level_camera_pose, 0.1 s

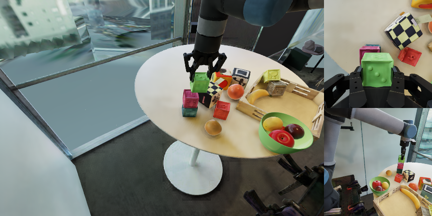R 135 322 465, 0 100 0, 100 0 1, 44. Camera 507, 0 72 70, 100 0 0
R534581366500600500600500501044

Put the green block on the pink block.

R529580366500600499600500499004
